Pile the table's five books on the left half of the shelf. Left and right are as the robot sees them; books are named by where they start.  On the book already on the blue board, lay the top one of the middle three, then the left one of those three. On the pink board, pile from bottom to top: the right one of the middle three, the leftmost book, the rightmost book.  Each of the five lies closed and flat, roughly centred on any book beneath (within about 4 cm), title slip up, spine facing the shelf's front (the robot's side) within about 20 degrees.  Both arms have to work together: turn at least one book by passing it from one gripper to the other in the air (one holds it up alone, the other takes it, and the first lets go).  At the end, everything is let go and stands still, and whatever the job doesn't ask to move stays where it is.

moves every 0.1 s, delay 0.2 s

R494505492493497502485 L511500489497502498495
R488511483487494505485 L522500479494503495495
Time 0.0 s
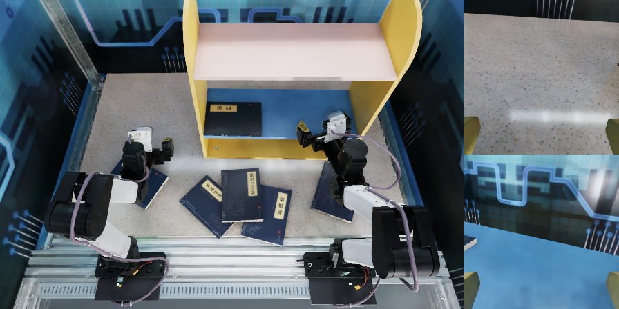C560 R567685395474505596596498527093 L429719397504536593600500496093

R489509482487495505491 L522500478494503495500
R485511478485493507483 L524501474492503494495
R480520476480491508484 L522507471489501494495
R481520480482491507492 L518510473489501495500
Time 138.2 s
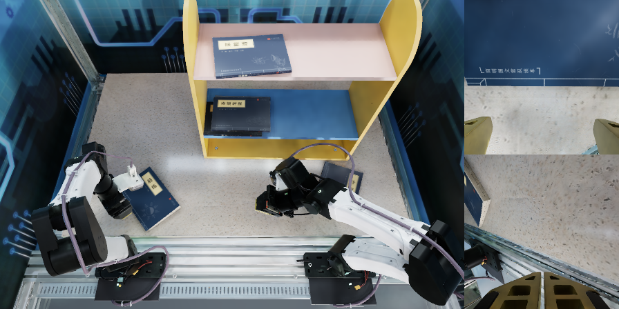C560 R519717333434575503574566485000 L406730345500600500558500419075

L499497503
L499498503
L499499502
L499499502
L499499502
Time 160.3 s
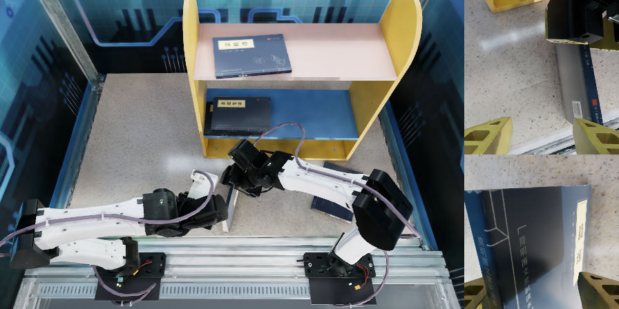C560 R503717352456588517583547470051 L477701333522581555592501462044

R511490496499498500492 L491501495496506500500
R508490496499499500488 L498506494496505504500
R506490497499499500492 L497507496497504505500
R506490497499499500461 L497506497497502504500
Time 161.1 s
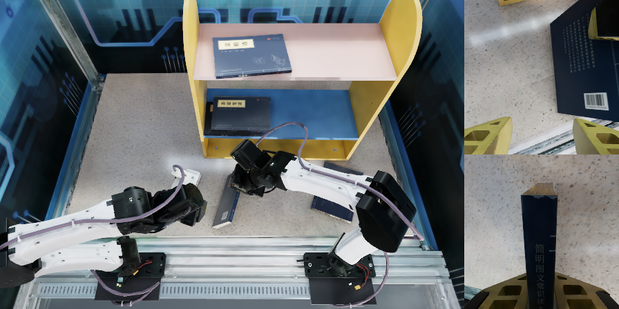C560 R505717351458589516584545470010 L470701333529581551591493459044

R502475501500499502492 L496502499
R502469501501499503492 L496502499
R502465501501499504492 L497501499
R504465501502499504492
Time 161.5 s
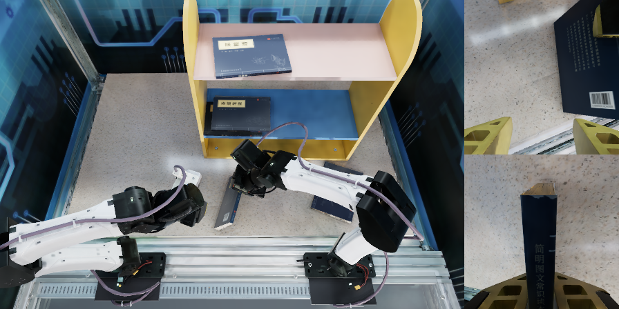C560 R506717350459590515585543470010 L470701333528582550591495458044

R505466501502499504492
R504467501502499504492
R504467502502499504492
R504468502501499504492
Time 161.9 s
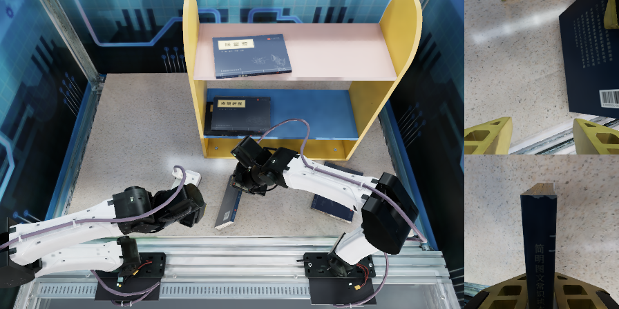C560 R507713349460590515585543470010 L469702333527583549591496458044

R505468501502499504492
R504471501502499504492
R503473500502499504492
R501475501502499504492
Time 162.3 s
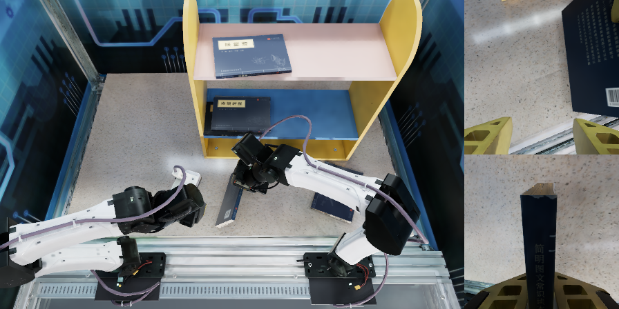C560 R507711350460590515585543470010 L469702333527583549591496458044

R501476502502499505492
R501476502502499505492
R500476502502499505492
R500479502502499505492
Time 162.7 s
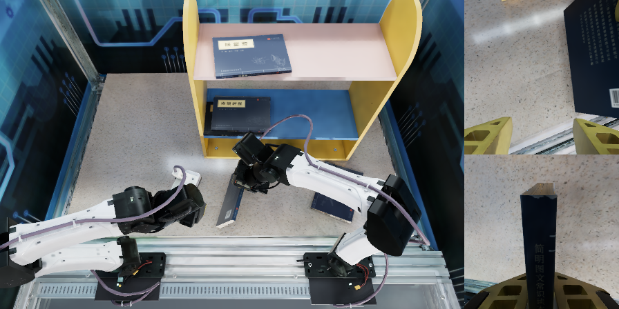C560 R508710349460591515585542470010 L469702333527583549591496458044

R499487501501499503492
R500497499
R500502499
R500503499
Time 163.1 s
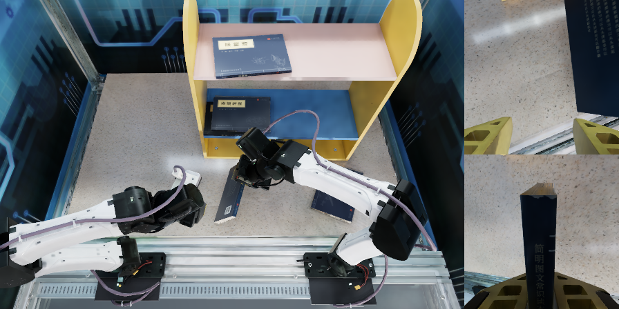C560 R508704350456588517584547471010 L469702333527583549591496458044

R499502500
R499502501
R499502501
R499502501
R499502501
R499502501
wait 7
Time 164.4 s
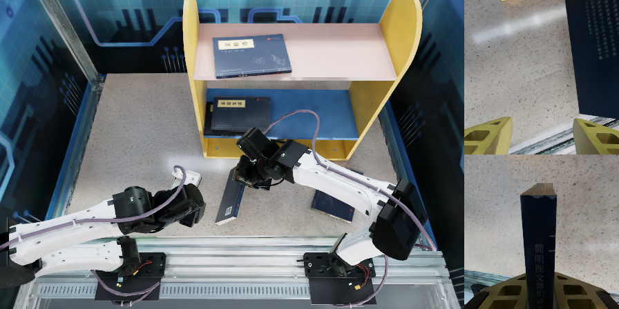C560 R508704350456589516584546471010 L469702333527583549591496458044

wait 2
R501484501503498499492 L503502501497498497492
R502469501507496498492 L505504502494497495492
R502471500506496497492 L505504501494498495500
R508474498510493494492 L509506500492498493492
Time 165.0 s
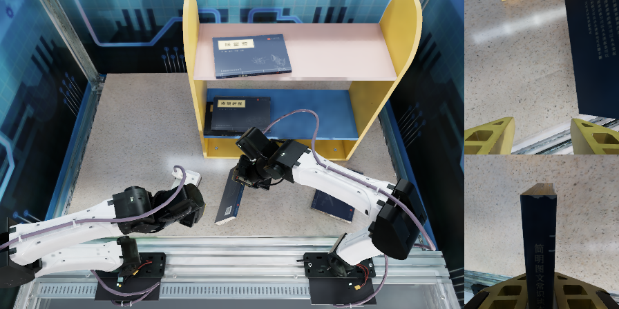C560 R507702350456588516584547472010 L469702333526583549591495459039

R514480495513490490492 L513508499491499491492
R515477495517486487492 L514510500489498489489
R514470496521484488492 L515512499488498489493
R514465497524484489492 L516512498487498489489
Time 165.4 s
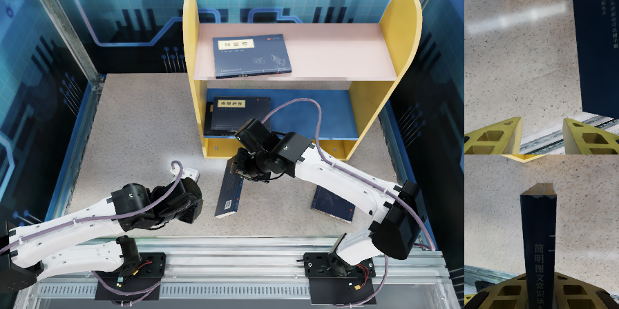C560 R507695352457588521586547482010 L469703333528585545592489463028

R516465498525484488492 L517512498487499488492
R517465498525484487492 L517511498488499488490
R517465500525485487492 L517511498488499488493
R518465500525485486492 L518510497488499488493
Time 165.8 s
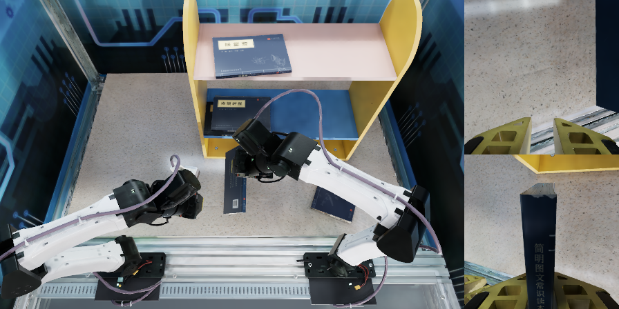C560 R507686352460586530591541505010 L471706334533586538593478470014

R518464500525486485492 L518510498488499487500
R518462501526486485492 L517510498488499487495
R518462501526487484492 L517510499488499486500
R519462501526488484492 L518509499488499486500
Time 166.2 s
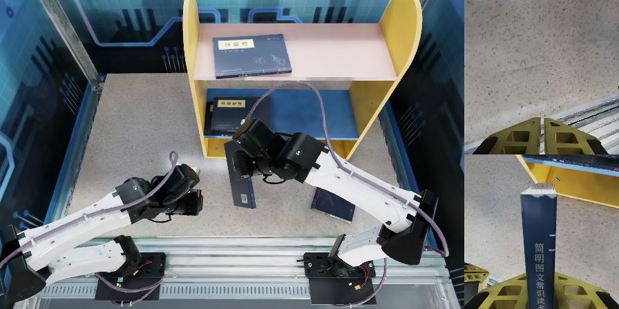C560 R509677353463583541592528527010 L473709334539587531592468476001

R520461502526488484492 L519508499489500485500
R521460502526488483492 L519507498489500485500
R521459503526489483492 L519507498490500484500
R521458502526490482492 L519507499490500484500
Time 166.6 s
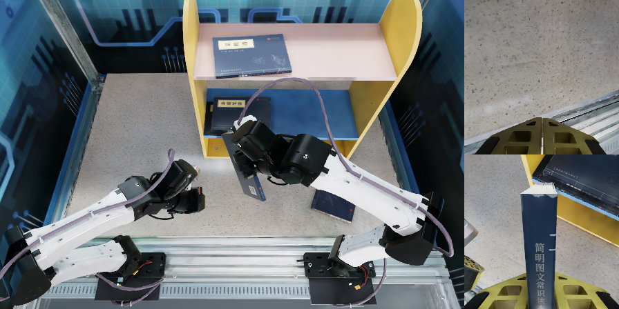C560 R510668353466578553589509545010 L476712334545586524589457484000

R521459502526491481492 L519506499490500484500
R522458502526492481492 L519505500490500484500
R522458503526493480492 L519504500490500484500
R523458503526494480492 L519505500490500484500
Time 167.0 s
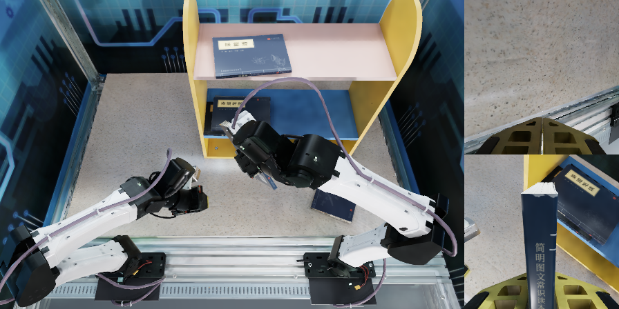C560 R511657354469571564582486556010 L479716333553583517585447492000

R523458504526494479492 L518504499490500484500
R523459504525495478492 L516501498493501487500
R523458504525496477492 L513498498495502489500
R522457503524498477492 L511496498498503492500
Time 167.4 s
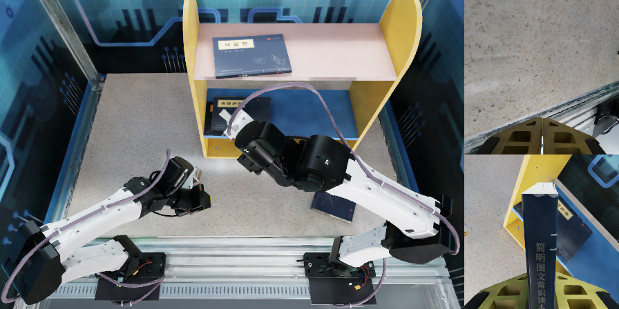C560 R512646354472561574571461559010 L482719334561579512579439500000

R521459503524499475492 L508498498498503494500
R519462504523500474492 L506499498498503495500
R519465505523500472492 L506499498498503495500
R519464504522501472492 L505500498499502496500
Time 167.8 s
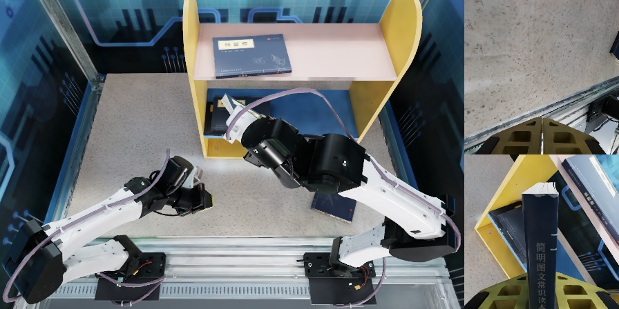C560 R515633354475549584559439553010 L484718334564576511576436501000

R520462504522502472492 L504500498500502497500
R519459503521504472492 L502499499
R520459503520506471492
R518461504519507471492
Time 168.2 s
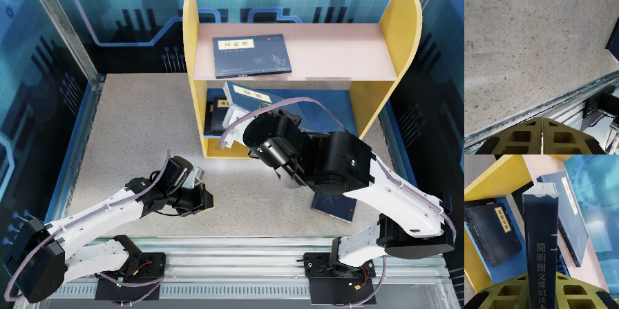C560 R516622354481537591541419542010 L485718333567574508574433500000

R519464505518507470492
R515472513514507473492
R510477521511506477492
R502486532507505485492
